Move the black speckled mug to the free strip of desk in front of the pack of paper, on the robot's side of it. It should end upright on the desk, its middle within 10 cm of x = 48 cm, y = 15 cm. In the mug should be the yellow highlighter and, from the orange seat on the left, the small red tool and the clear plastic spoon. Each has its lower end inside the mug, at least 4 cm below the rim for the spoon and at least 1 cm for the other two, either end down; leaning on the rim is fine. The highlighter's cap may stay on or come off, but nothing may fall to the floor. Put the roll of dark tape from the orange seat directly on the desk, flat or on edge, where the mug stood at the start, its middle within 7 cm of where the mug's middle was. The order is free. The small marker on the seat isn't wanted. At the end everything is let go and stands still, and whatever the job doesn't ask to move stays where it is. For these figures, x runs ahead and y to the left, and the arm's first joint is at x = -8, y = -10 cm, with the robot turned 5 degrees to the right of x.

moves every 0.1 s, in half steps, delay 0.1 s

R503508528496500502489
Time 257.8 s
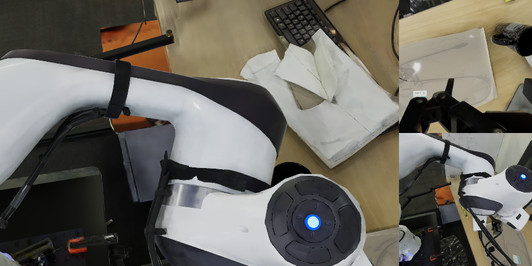C557 R539674310515596524508475596088e411588309

R507518556495498505489
R508526584491498505491
R509524571491500505500
R513526569488500503490
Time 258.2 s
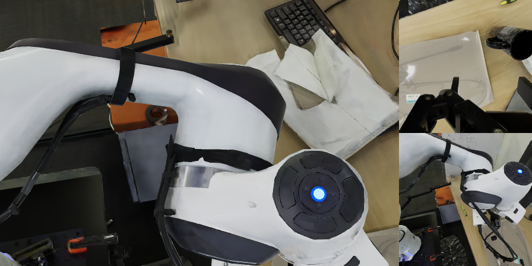C557 R539676320512597523508476597077e413588311

R514528567486502504490
R515532575486500504492
R516526561488500501500
R518528562488500501489
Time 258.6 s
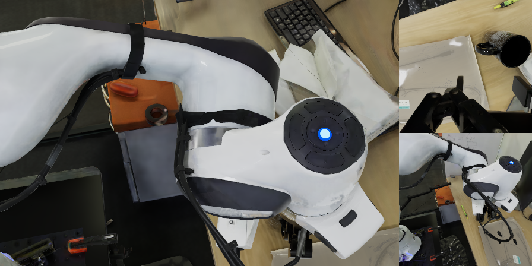C557 R539681331509598519507481598067e416589313

R520528564486502504489
R521532574486502504491
R522524560488500501500
R524530564488500501489
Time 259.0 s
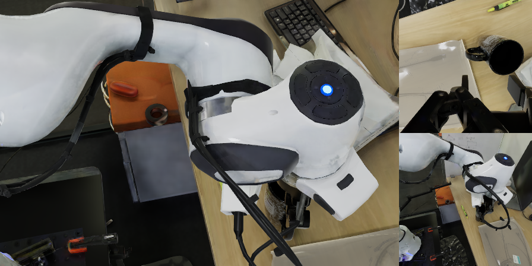C557 R540685341506599514507485599056e421589315

R524534564488500503489
R525540573486500504489
R524532560488500501500
R524538562488500501500
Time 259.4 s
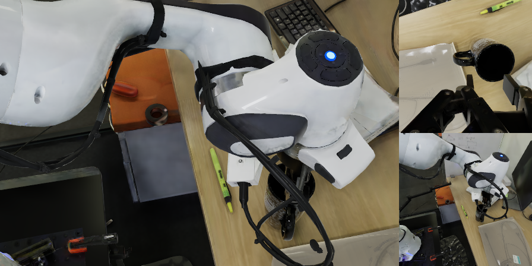C557 R541690351503599510507490599045e426590318

R524542564488500501500
R525544567488500501500
R523538558490500501500
R524538549492502501500
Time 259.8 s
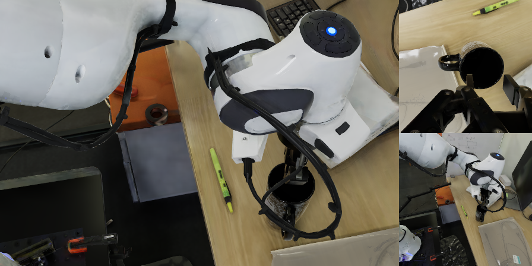C557 R542697361501600505506495600045e432592322

R523534539492502501500
R522532533492502499500
R520528530494500499500
R518524528
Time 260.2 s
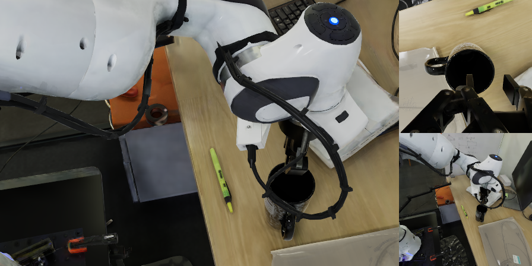C557 R543702366499600503506497600045e438593325

R517518522
R516514518496500497500
R514512516494502497500
R514512516494502497500
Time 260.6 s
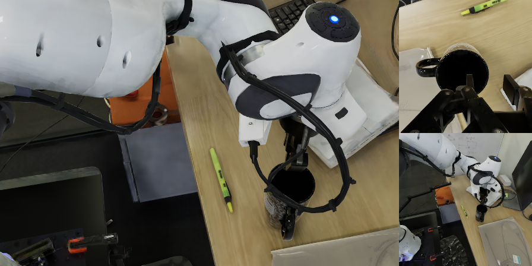C557 R544705368499600502506498600045e440595326

R512514519
R512510515
R513506510
R513502504
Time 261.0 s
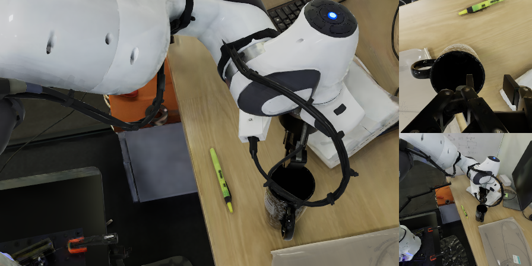C557 R544706370499600501507499600045e441595327

R512500502
R510498503
R510500503
R508500503
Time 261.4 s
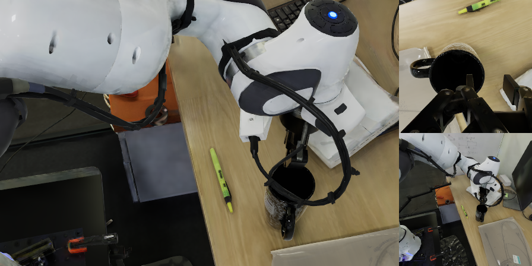C557 R545706370500600500507500600045e442595327

R506500503
R504502501
R502500502
hold
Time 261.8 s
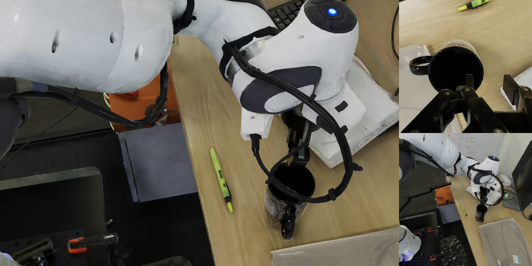C557 R545706371500600500507500600045e443596328

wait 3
R500524498
R502546498
R502548498
R500556496
R495552495
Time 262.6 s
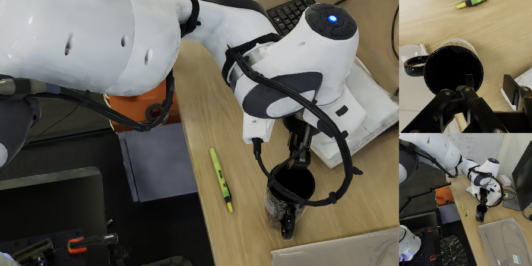C557 R547712371500600500507500600045e445597329

R495548493
R493538491
R493532491
R493526491
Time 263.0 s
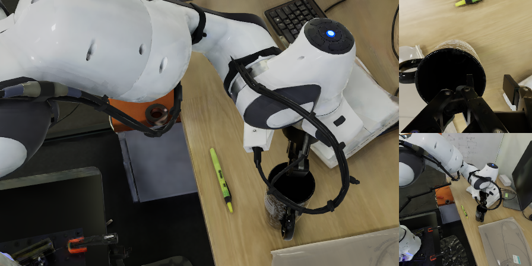C557 R547718372500600500507500600045e448599330

R491524491
R491522491
R491522489
R491524489
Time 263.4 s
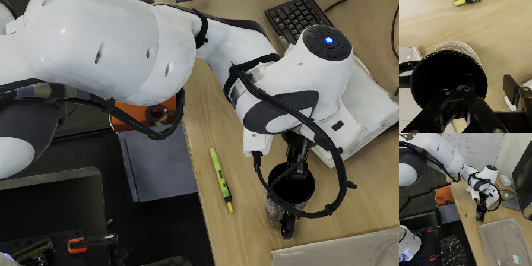C557 R547721372500600500507500600045e449600330

R491518489
R491512491
R493506491
R493502491
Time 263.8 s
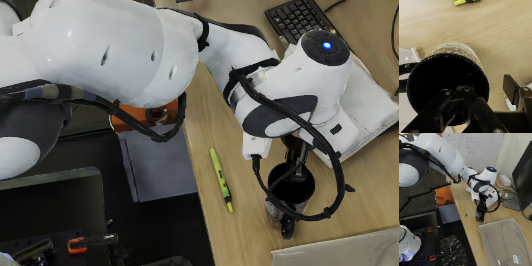C557 R547723372500600500507500600045e450600331

R493502491
R493502489
R493502489
R493500491
R495498493
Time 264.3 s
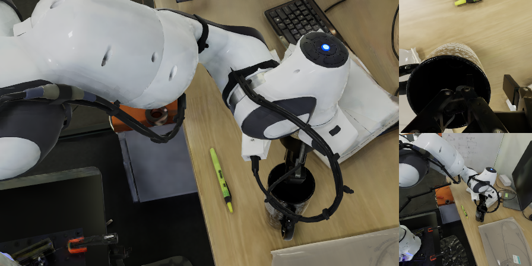C557 R547724371500600500507500600045e450600331

R495494495
R496492497
R496492499
R496494499
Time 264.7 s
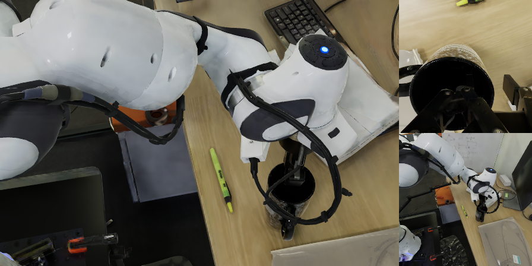C557 R546724371500600500507500600045e450600330

hold
hold
hold
hold
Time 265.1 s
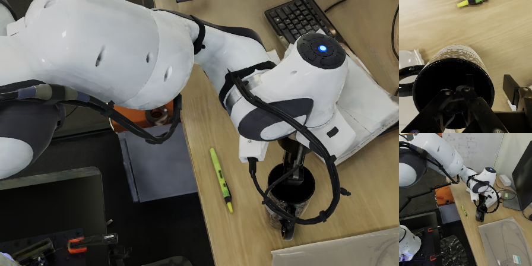C557 R546723370500600500507500600045e449599330

R502502502500498502460
R502502502500498502460
R502502502500498502460
R502502502500498502469
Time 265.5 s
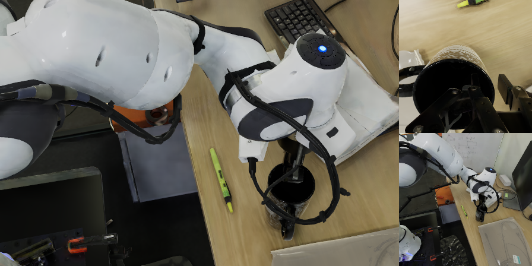C557 R546723370500600500507500600022e449599330

R502502502500498502479
R502502502500498502489
R500502502500500502495
R500502502500500502495
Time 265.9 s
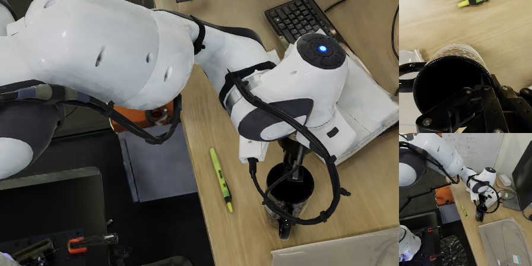C557 R546723370500600500507500600006e449599330

R500502502500500502495
hold
hold
hold
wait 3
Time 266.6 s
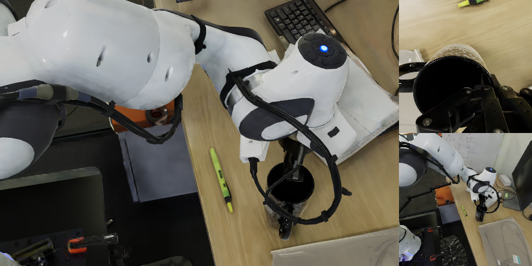C557 R546723370500600500506500600006e449600330

hold
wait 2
R500470502
R500440502
R494426529502488500495
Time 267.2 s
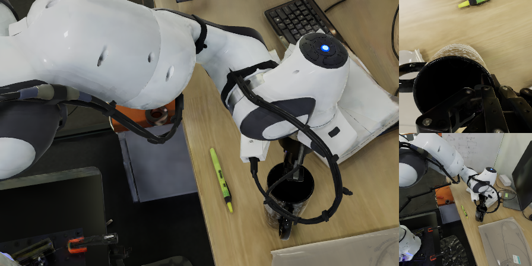C557 R545723370498600499507501600006e449600330

R491416556502478498495
R487424558503478496495
R481442573503474496495
R478458579501468496495
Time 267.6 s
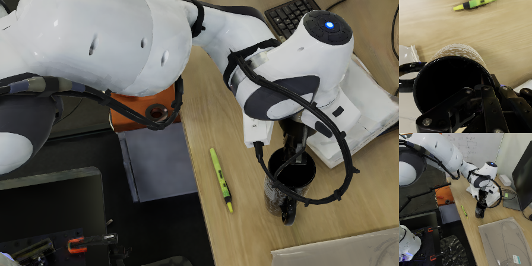C557 R544716378498600499496500600006e448599331

R481468571501470496495
R481472577501468496495
R484474583501464496495
R491478572500468496495
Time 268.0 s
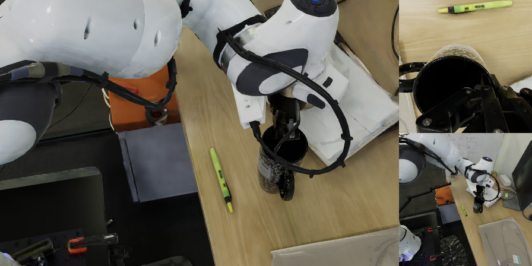C557 R540714389498600500480499598006e447599334

R492480578500466496495
R494480583499464494495
R497480573499468494495
R498480577499466494495
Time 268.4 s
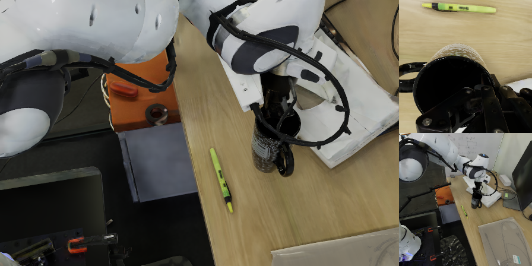C557 R536715401497600501464498593006e448601337

R496480581497464492495
R501478570497468492495
R502492564497470492495
R507504554497474492495
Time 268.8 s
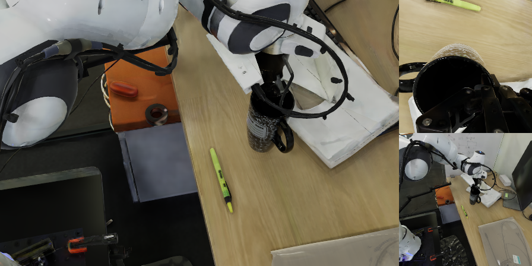C557 R533715412496600501450497586006e450603340

R510512545497478492495
R512508533499484492495
R517508522499490492495
R520506514501494490495
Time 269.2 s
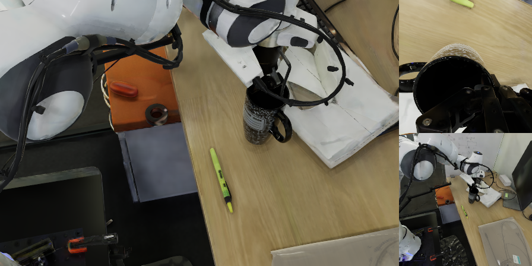C557 R531720417495600500443497582006e452605343

R523504509501496490495
R523502509500496488495
R523500507500496488495
R523500507500496488495
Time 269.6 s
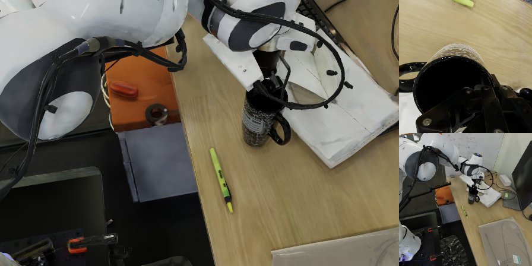C557 R531722417495600499442497581006e453607344

R521506507500498488495
R521508507500498488495
R521508507500498488495
R521508507503498490495
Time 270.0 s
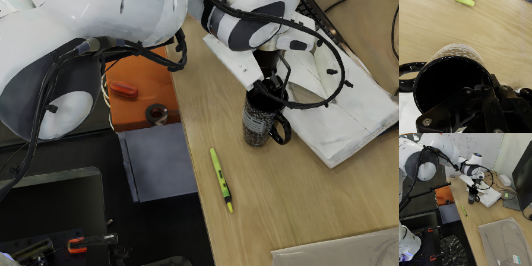C557 R531722417495600499441498581006e453607344

R521508507503498490495
R521508507503498490495
R521508507503498490495
R517508504501500492495
R510506501499500494495
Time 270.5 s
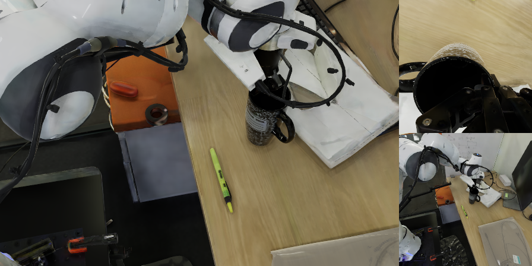C557 R533723419498600500440499580006e454607345

R504506498
R501506496500502498533
R500500500500500500533
R500500500500500500531
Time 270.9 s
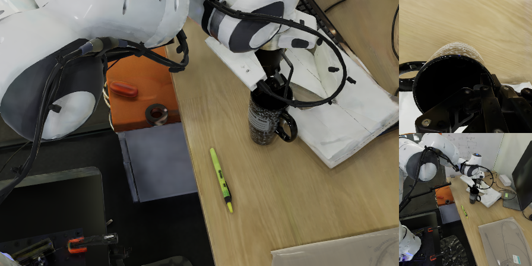C557 R534724419499600500440499580018e454607345

R498494498500500500521
R500488498500500500512
R500484498
R498484498
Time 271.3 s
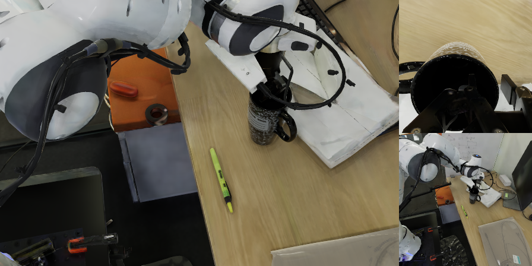C557 R534725419499600500440499580039e455608345

R498484498
R498472498
R498460496
R495448495
R491442493
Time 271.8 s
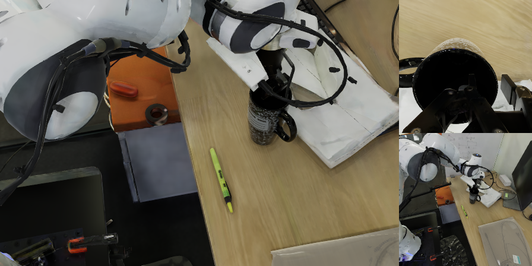C557 R535722420501600501440499580039e454607345

R489440491
R487440492
R485440492
R483440492
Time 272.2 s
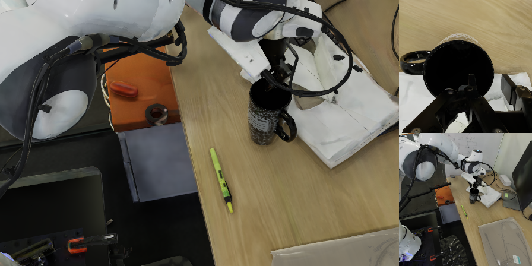C557 R536714419502600501440500580039e452605343

R477436495496500502500
R473432495496500500500
R449444498491498489509
R430458501485498478509
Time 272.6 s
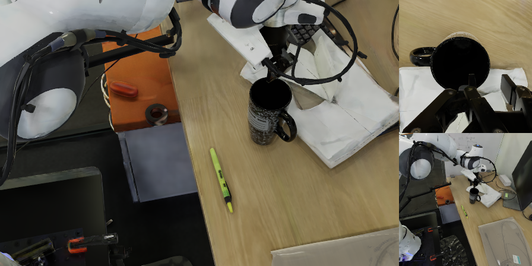C557 R536706420504600500439502579041e448603342

R407480500480498466513
R391498498479500458506
R386516494482498456511
R388526488487496459506
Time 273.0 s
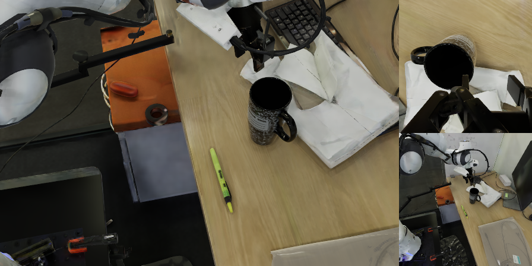C557 R524705423523597489439523576054e440599342

R409526481492496469506
R417532478497496474506
R423538479499494476506
R421544482499492478506
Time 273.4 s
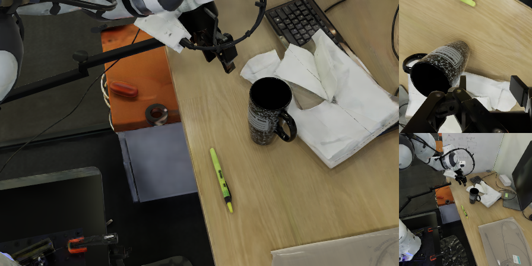C557 R512710424538591487441535572067e433596342

R415550484502490482506
R414554489502488484506
R416554488504488485500
R438536488503492490500
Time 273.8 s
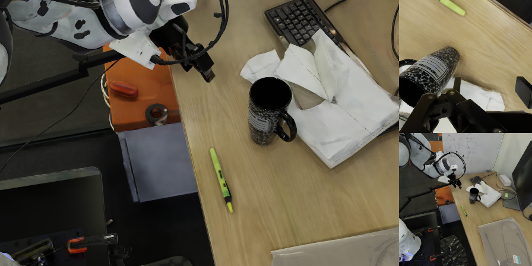C557 R501720424547587489439541568073e430596342

R440538489505492491506
R441542493505490493506
R433554496507488493505
R445544495505492495500
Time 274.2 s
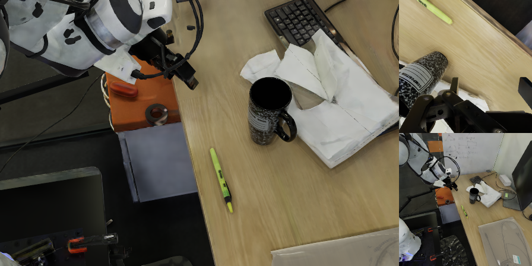C557 R493726424552585494437543564079e429596344

R443552497505492495506
R444558503508490497506
R438570506508488497500
R452556502506492499500
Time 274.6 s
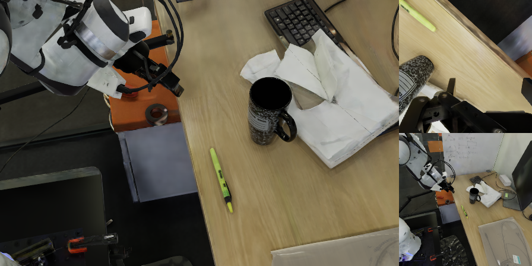C557 R485734425554584500433543561085e430597346

R452560506506494499500
R455564514508494501500
R450572518512492500500
R461558513508494501500
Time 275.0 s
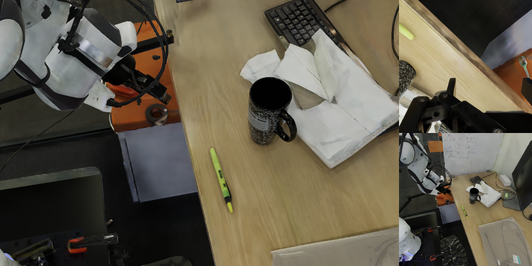C557 R478743427555584506430541559085e431600351

R466564518510496503500
R471568528513496504500
R472572538515494504500
R475584545515496506500
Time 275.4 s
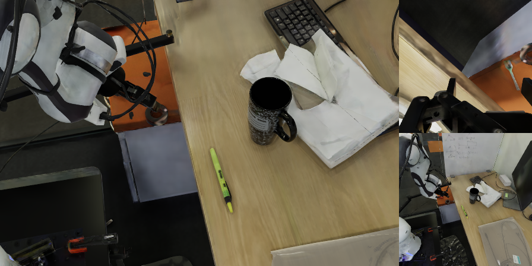C557 R472751428553584511428538557085e434603356

R480590553517496510500
R485590558518498512500
R494592563520500514500
R500592568520502516500
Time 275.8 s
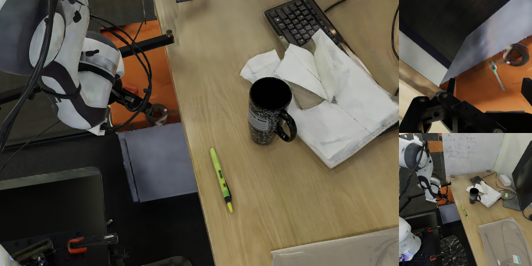C557 R468764435549585520424530558085e439612365

R505590570520502518500
R509592571521504522500
R513588569521504522500
R512582565519504522500
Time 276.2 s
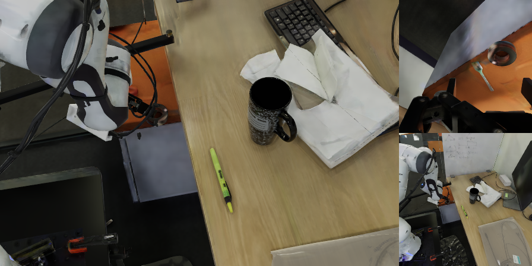C557 R468776443543586529422519559085e445622371

R509564555516504518500
R504554550514504516500
R502542546514504512500
R501536542512504513500
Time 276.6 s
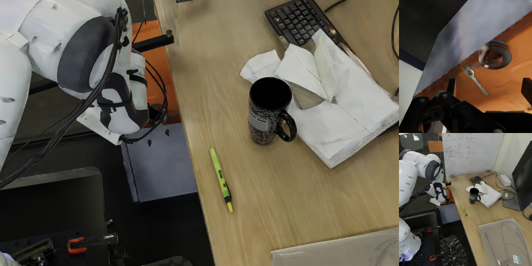C557 R470785449537586534421510561085e451631375

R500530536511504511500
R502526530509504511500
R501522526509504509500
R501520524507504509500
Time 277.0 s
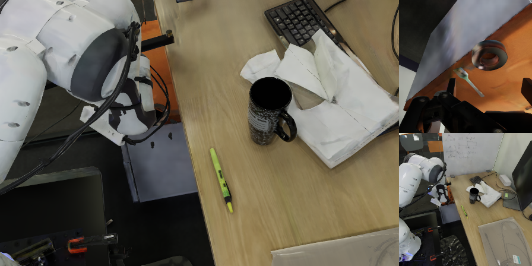C557 R470789453535586537421506561085e454637375

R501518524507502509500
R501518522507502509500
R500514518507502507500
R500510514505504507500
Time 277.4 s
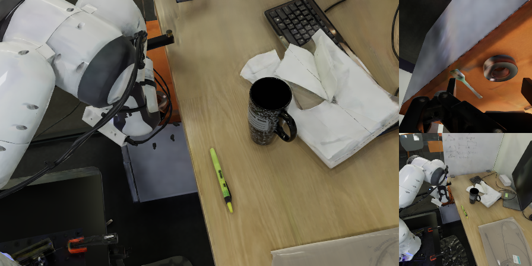C557 R470791454533586538421503561085e456639376

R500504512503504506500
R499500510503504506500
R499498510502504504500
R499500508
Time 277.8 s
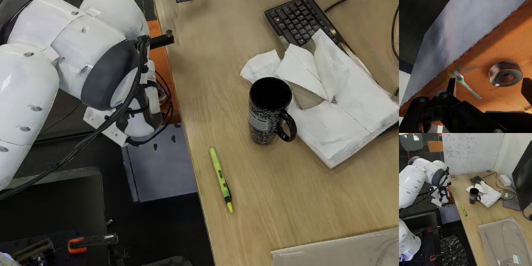C557 R470791455533586539421502562085e457641376

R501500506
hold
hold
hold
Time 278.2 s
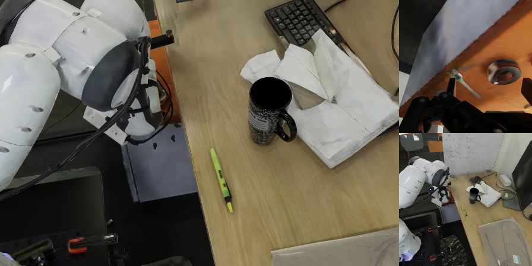C557 R470791456532586539422501562085e457641376

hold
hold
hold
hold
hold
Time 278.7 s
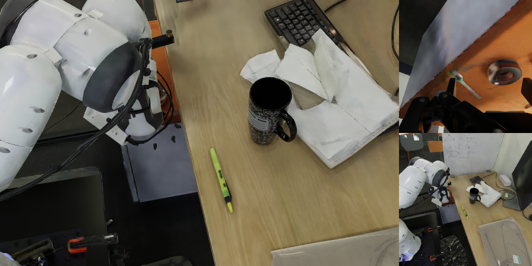C557 R470791456532586539422500563085e457641375

hold
R501514524504488501500
R502526548510478501500
R497530573519474494500
